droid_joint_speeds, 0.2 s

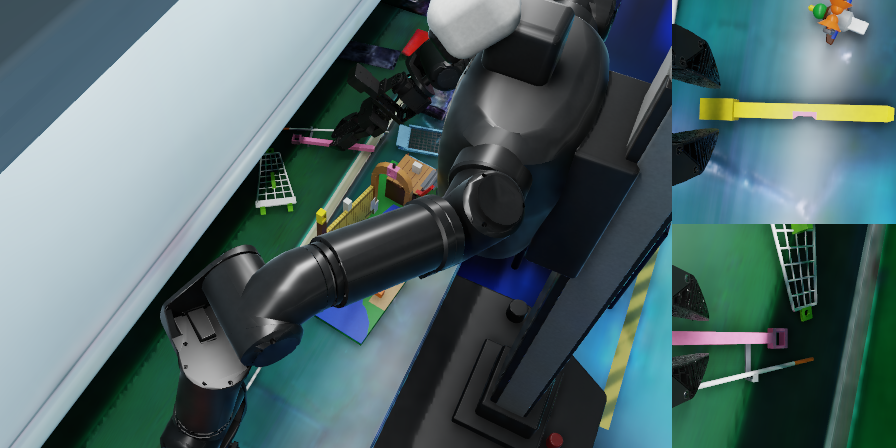R joints -3 -54 36 -109 -57 27 -21, 436 -229 35, 65 21 -73, 31 -95 0, 28. L joints 60 124 -19 -88 -51 -10 10, 232 580 30, 2 0 -100, -12 99 0, 35. Camera -68 731 1265, 26 -50 -83, -89 -46 0

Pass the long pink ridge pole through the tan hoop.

[-0.02, 0.04, 0.02, 0.05, 0.03, 0.00, 0.02, 0.69, 0.08, -0.01, 0.06, 0.04, 0.00, 0.01, 0.00, 0.61]
